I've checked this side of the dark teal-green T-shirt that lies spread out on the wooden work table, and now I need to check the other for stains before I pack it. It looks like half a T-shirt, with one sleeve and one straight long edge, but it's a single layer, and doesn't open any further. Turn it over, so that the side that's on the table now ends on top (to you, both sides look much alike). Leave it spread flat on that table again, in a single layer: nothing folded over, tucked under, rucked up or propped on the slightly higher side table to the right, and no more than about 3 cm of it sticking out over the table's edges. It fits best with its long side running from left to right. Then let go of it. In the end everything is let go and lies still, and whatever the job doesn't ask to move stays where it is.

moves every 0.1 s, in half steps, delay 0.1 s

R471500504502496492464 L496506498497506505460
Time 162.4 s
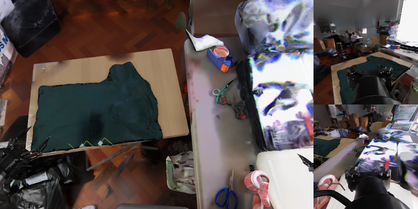C564 R640716309466558574591499542088e619692176 L389717327542526587590499456089e381718178

R440498510501490483464 L495512497495512511460
R422498510501486478475 L488516497494512513460
R444496507502490486493 L490510498494508508467e470464504
R445498505501490487500e498486486 L490510498494508508478e469460505
R439500509501490483500e500482487 L490514498494512513490
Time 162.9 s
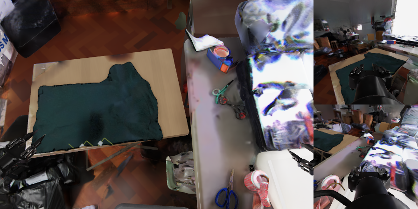C564 R628716311468561573587487548052e618693174 L389720326548533581586504448031e375712179

R422498510503486479500 L488518497493514514500
R444498507502490486500 L490510498496508509500
R445500505501490487500 L490510498494508508500
R437502508501490483500 L491514496492512512500
R421502509502486481500e507476499 L488514497493514514500
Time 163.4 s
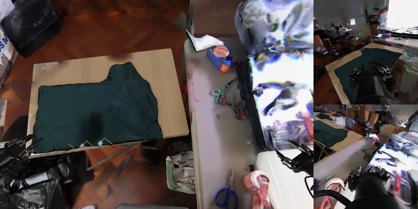C564 R613715314472564572579474555052e618690173 L387723325552543574579509439025e369704183

R442500506501488487500e507472499 L490512498496508509500
R445502505501488487500 L489512499496508509500
R437502508503488484500 L493516497492512512500
R419504508503484484500 L490518498491514514500
R442504506502488490500 L493514497495508511500
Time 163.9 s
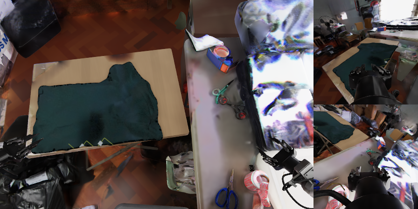C564 R597715316474566570569462562052e620686174 L385727324555552566571513431025e364698187

R446506506502490490500 L493516497493508510500
R437506508504488486500e513472515 L494516495492512512500
R420506507503484484500e516466523 L490518498491512514500
R444504502502488490500 L492516498493508510500
R445506505502488492500 L493516497495508511500
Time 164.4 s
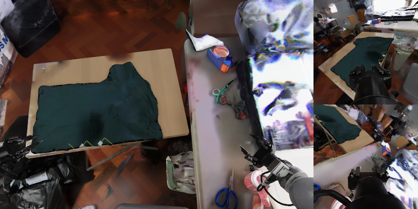C564 R580716318473566570557452567052e623681179 L383731324554562557562516423025e360691193

R437510508503486488500 L492520494491512514500
R421510507504482486500 L494520495491512515500
R446508503502488492500 L494514499493508510500
R447508504502488492500 L495516497493508510500e488468516
R439512509504486491500 L491522496491510514500
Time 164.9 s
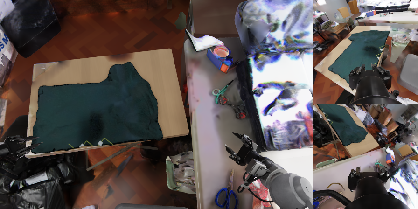C564 R566717321472567569545445571052e626675187 L381736322551571548553517417025e357685198

R424514507505484489500 L491520496491512515500
R448512502502490492500 L493514497493508510500
R446512501501488494500 L493516497495508511500
R436514505503484493500 L492524494491510514500
R425518505502482492500 L494524495491512515500
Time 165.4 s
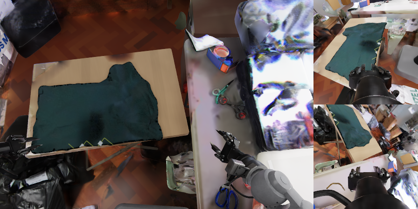C564 R553720323470566569533440573052e629668198 L379739321547579540545517412025e355679202

R448514502501488494500 L493516497492508512500
R450514503501488494500 L494516495492506512500
R438516506503486495500 L491522496491508515500
R427518506503484493500 L494526495491512515500e495468529
R451516501500490496500 L495518496493508510500
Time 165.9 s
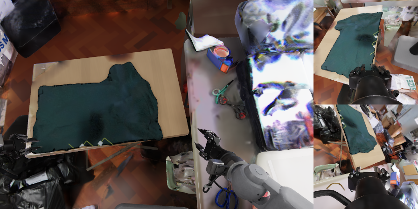C564 R537723326465566567520436574052e629659214 L378744320539587530535516408025e353674208

R451516501500488496500 L493518497492506512500
R439516507503486495500 L490520498491508515500
R430520507503484495500 L493524497490510517500
R454514505500490496500 L494518495492506512500
R453514507499490497500 L496518494492506512500
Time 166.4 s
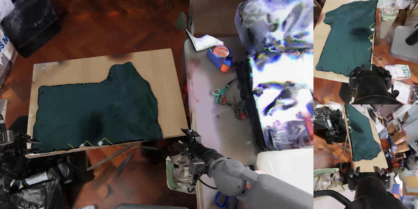C564 R522727327461567563508434575052e625652232 L376749320530593521527513405025e353668215

R439516511502486496500 L492524494491508515500
R434520509502484496500 L496526494491510515500
R455514507501490498500 L496518494492506512500
R464512507501492498500e470472546 L497516496493504510500
R464510507501492498500e467468547 L497514496493506510500
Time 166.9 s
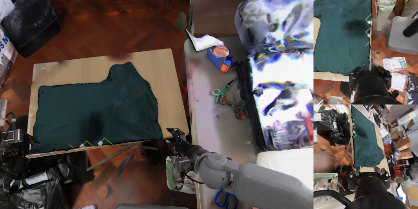C564 R507730329455567559498433574052e618649248 L373754319519597513520509402025e353665221

R469510505502492496500 L497514496494506508500
R475508506 L497512496495504506500
R479508503501496498500 L495510496497502507500
R481506502e478478523 L495508497497502505500
R483504503500496500500e477474520 L499506497
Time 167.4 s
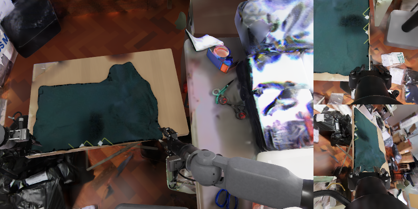C564 R501732330454567558494433574052e613645256 L373756318513599509516507402025e353663224

R488504503 L498506499498502504500
R489506504501498498500 L496506498497502505500
R486506502501496498500 L498506499497502505500
R490504502e482478514 L501506498
R496500503e488480507 L501504498
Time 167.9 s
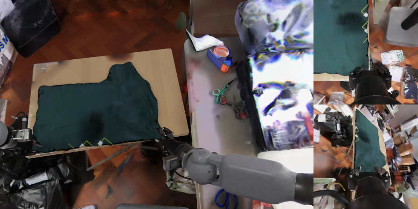C564 R497733330452567556491433573052e609642260 L372757318510599507514506401025e353662226

hold
hold
hold
L501518503
L503530504
L503532499
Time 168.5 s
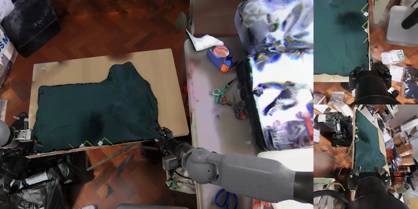C564 R497733331452567556491432573052e608639261 L373761319510599508514506401025e354661227

L502526501
L500516500
L500512500
L501512503
L502514501
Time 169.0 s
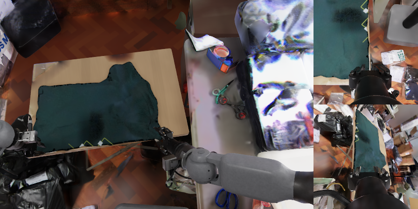C564 R497733330452567556491432573052e608639261 L373765319510599507514506401025e354661229

L500512500
L500512500
L500514500
L500508500
L501506498
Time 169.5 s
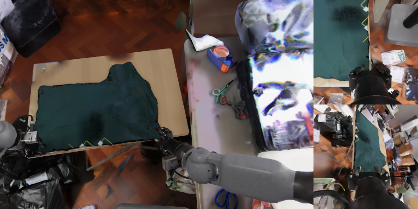C564 R497733330452567556491432573052e608639261 L373767319510599507514506401024e354660231

L501506498
L501506498
L501506498
L501506498
L501506498
L501506498
L501506498
L501506498
L501506498
L501506498
L501506498
L501506498
L501506498498500499477
L501506498498500499477
L500506491498500499487
L499504493498500499492
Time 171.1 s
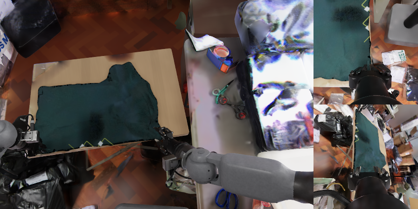C564 R497733330452567556491432573052e608639261 L373768320510599508514506401009e354660230

L499504493498500499492
L499504493498500499492
L499504493
L499504493
L499504493
L499504493
L499504493
L499504493
L499504493
L499504493
L499504493
L499504493
L499504493
L499504493
L499504493
L498482495514500502492
L498460499531500504492
R496504503 L507446510539500503492
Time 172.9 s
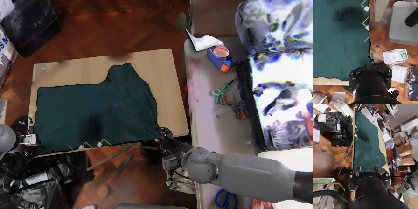C564 R497733330452567556491432573052e608639261 L372766319508599514514513402009e354663224

R495508506e482484514 L508442521541500502492
R491512509e475482519 L508442526543500502492
R491514515 L505446527542500504492
R489520519 L504448529540502503492
R486524520 L502452529540502503492
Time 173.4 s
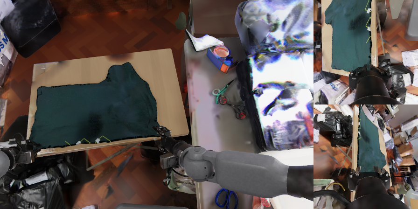C564 R495736333452567556491432573052e603637265 L372755323504588547512547412009e355676200

R482526525e467502533 L501456531537500502492
R478528527e461500537 L500462529532500502492
R477538531 L500478518521500503492
R478540534 L502492505506500501492
R478534529 L502492505
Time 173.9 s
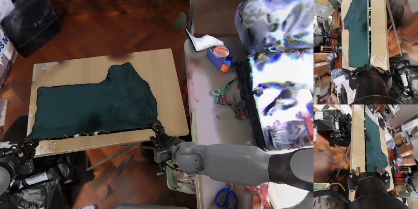C564 R490744339452568556491432573052e595639274 L372748329503573568511567427009e359682188

R489516519 L499492506
R490514513 L499492506
R488516516e475500517 L500492504
R487516514e472498518 L500494504
R493512514 L498496504
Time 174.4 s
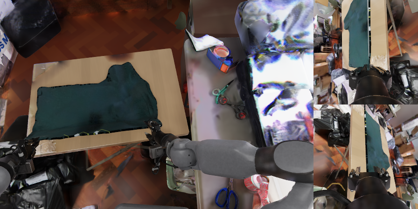C564 R486749344452567556491433573052e589643279 L372747329503573568511568427009e359683188

R494510513
R494512508
R492510507
R491510509
R492508507
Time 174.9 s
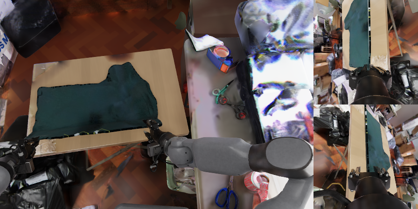C564 R484752346452568556491433573052e586644281 L372747330503573568511568427009e359683188

R496504505
Re492494503
Re493492501
hold
hold
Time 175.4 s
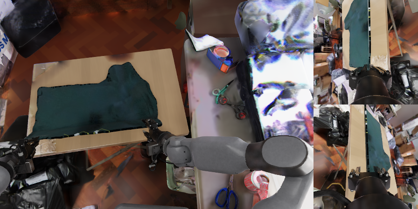C564 R483753347452568556491433573052e584644282 L372747330503573568511568427009e359683189

hold
hold
R500498500500500500460
R500500500500500500460
R500500500500500500460
R500500500500500500478
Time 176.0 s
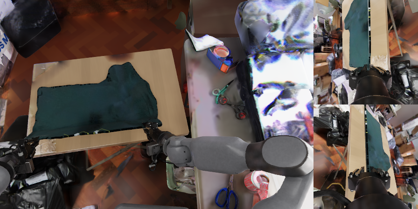C564 R483753347452567556491432573015e584644282 L372747330503573568511568427009e359683189

R500500500500500500491
R500500500500500500491
R500500500500500500491
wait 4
L503504495503500499536
L502508490503500499536
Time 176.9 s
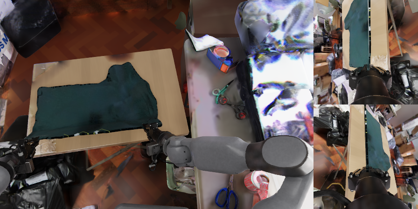C564 R483753347452567556491432573009e584644282 L372746330503573569511568428013e359683189

L504520500501510489528
L508526511500518482509
L495526511500510487500
L497522507499508488500
L502522505498508490500
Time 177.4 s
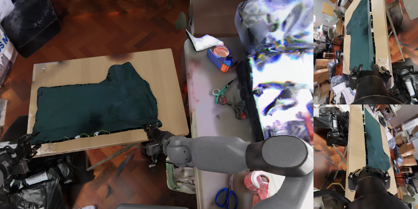C564 R483753347452567556491432573009e584644282 L373749332516570570510569428043e359683189

L497522505499506493500
L503522504500508491500
L501520503498508490500
L498522504497506492500
L497518501
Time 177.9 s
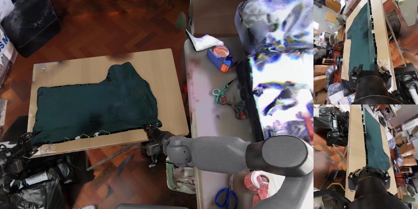C564 R483753347452567556491432573009e584644282 L374751335527567569511569428043e357682193

L498516495
L501512494
L501510494
L500508496
L500506496
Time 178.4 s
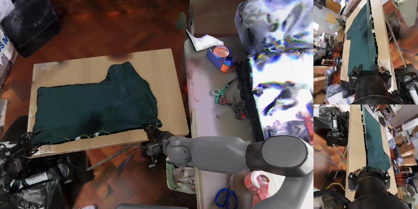C564 R483753347452567556491432573009e584644282 L374753335529568568511568428043e357681195

L500504496
hold
hold
hold
hold
hold
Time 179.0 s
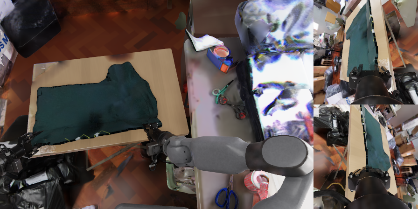C564 R483753347452567556491432573009e584644282 L374753335529568568511568427043e357681194

hold
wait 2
L490476478500500500529
L481454456500500500529
L481456451502500501520
L486470454502500501506
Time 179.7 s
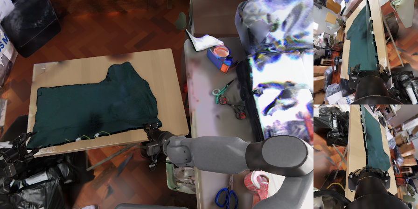C564 R483753347452567556491432573009e584644282 L372749328528569567511567427069e359684188

L499496473
L509518486
L519534511
L520532533
L514524540
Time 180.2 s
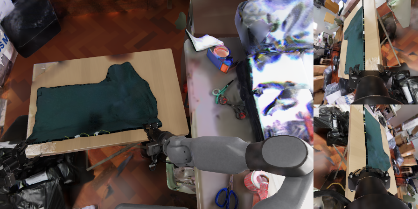C564 R483753347452567556491432573009e584644282 L372753323528569567511567427072e362686183

L510516531
L504500529
L502486529
L500482529
L502484525
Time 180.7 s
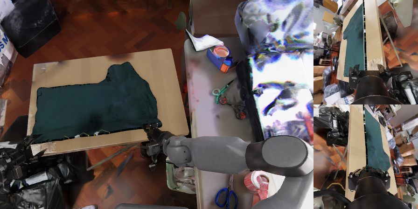C564 R483753347452567556491432573009e584644282 L374757329528569567510567426072e359684190

L500484524
L500484524
L500484524
L501486521
L501486516
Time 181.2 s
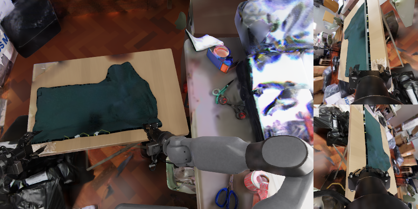C564 R483753347452567556491432573009e584644282 L374755333528569567510567426072e357683193

L501488512
L500490509
L500490509
L500490509
L501492507
L500494504
L501496503
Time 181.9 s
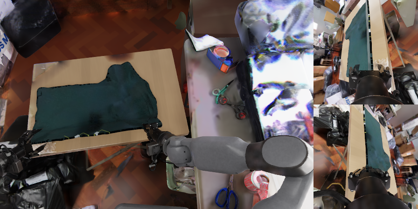C564 R483753347452567556491432573009e584644282 L374754334528568567511568427072e357682194

hold
hold
L501498503500500500460
L499498502500500500460
L500500500500500500460
L498502499500500500460
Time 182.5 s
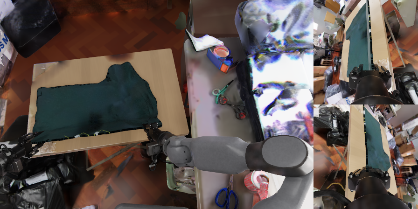C564 R483753347452567556491432573009e584644282 L374754335528568568511568427036e357682194

L498502499500500500471
L498502499500500500487
L498500499500500500492
L498500499500500500491
L498502499500500500491
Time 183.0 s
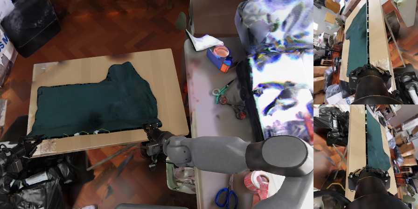C564 R483753347452567556491432573009e586642281 L374754335529568568511568427010e358683193

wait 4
R509460485 L510460483
R519420469 L520420467502498501491
R525400465504500500491 L526394468506498501491
R526404464 L526396464506500501491
R525406461504500502491 L524396463506500501491
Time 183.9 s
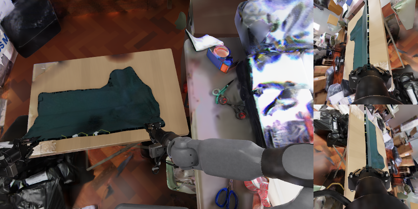C564 R487737342452567557490432572009e591634274 L378739328528568568511568428010e361687186

R524402463 L524396463506500501491
R526406459504498500491 L527398462506500501491
R527404462 L528400458505498503491
R528408458504500500491e538454410 L529402456505498503491
R529408456505500503491e536460404 L530402454508500502491
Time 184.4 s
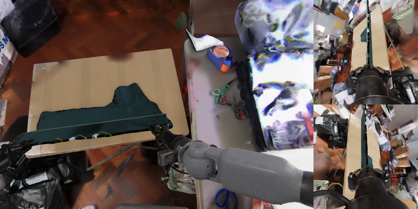C564 R494710330451565559490429570009e604622252 L385713316527565571512571430010e366692177

R530410454 L528402454508500502491
R529410456504500500491 L528402454505500503491
R528408458506500501491 L527402455507498503491
R528410460506500501491 L527404455507498503491e500480487
R523420469 L523416464505500503491e495464487
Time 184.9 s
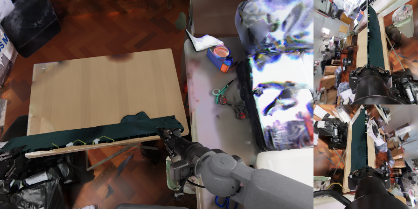C564 R501690319450563560490427568009e612618230 L392691305527562573513573433010e368694175

R517428477504500502491 L515430472
R512440488e504494453 L509442485
R505448498e495484464 L505446494e489462499
R504454502 L504452497e491452491
R504454502 L501456498
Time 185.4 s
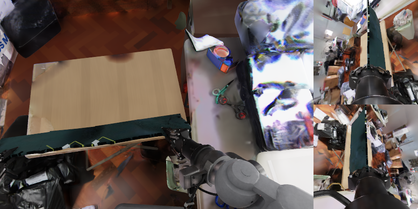C564 R504674315450562561490426567009e615618217 L395675299526561574512574434010e366687175

R504454502 L501456498502500501491
R504454502 L502454496e491470505
R503470504e492486483 L501472498e497474496
R501488503e493488488 L499490502
R503500504
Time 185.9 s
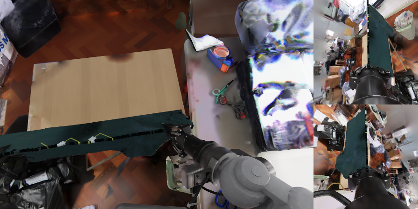C564 R504665314450561561490426566009e615616213 L395667299526561575512575435010e364680176

hold
hold
hold
hold
hold
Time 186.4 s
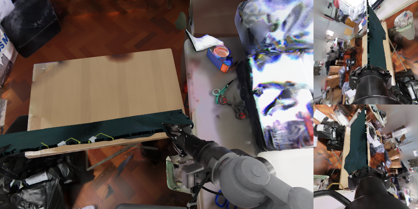C564 R504665314450561561490426566009e614616213 L395667299526561575512575435010e363679176

hold
hold
hold
hold
hold
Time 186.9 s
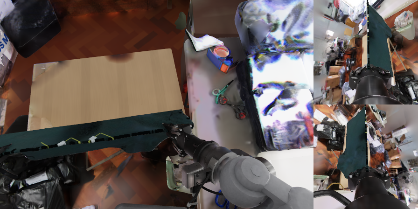C564 R504665314450561561490426566009e614616213 L395667299526561575512575435010e363679176

hold
hold
hold
hold
hold
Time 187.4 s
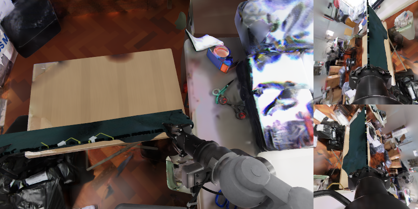C564 R504665314450561561490426566009e614616213 L395667299526561575512575435010e363679176

hold
hold
hold
hold
hold
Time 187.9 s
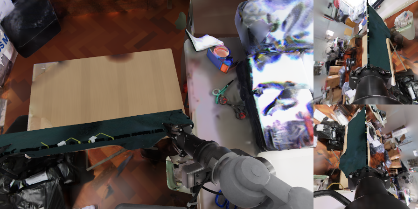C564 R504665314450561561490426566009e614616213 L395667299526561575512575435010e363679176

hold
hold
hold
hold
hold
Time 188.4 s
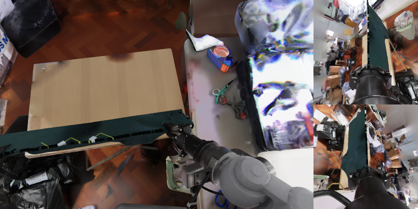C564 R504665314450561561490426566009e614616213 L395667299526561575512575435010e363679176

hold
hold
hold
hold
hold
R497514525492498498491 L496516522491498500491
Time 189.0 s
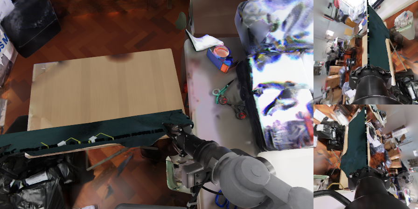C564 R504665314450561561490426566009e614615214 L395667299526561575512575435010e363679177

R494530550484498497491 L495532544483498499491
R498528547486500498491 L497532540484500497491
R495526548491498500491 L495530540492498498491e490468517
R491528558 L494532546496496500491e493470510
R495532564498496499491 L497538545496496500491
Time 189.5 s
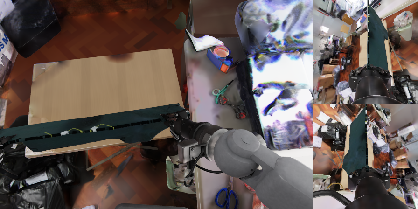C564 R502672326450567555488432572009e608609224 L394672309525567570514569429010e359672183

R494534561 L497540545
R493536563497496501491 L498540543498496499491
R494536561 L498540543
R499522539 L502528525
R496526536500498500491 L500532524497498501492
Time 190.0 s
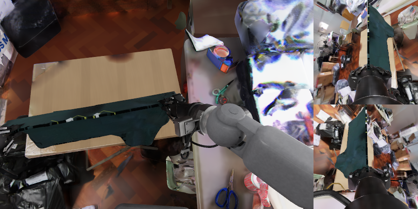C564 R501681342448568552485433573009e601608240 L393682320523568570517568429010e357668188

R493536548500496500491 L496538536
R494546555500496500491 L499550539498496499492
R497526534e495518535 L501534522
R497528534497498501491e495520535 L501536521
R493534548 L497540534499498502491
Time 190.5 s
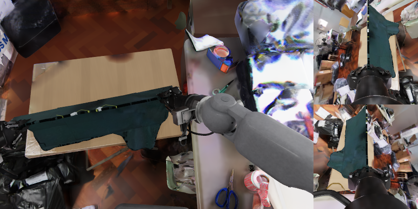C564 R499689353447567551483432572009e597611250 L392689329521567571519569430010e356667192

R494546555500496500491 L497552539497496501492
R496526533 L501534522
R497530534 L501536521
R494538546499498502491 L497544534500498500491
R493550552497496501491 L498556537
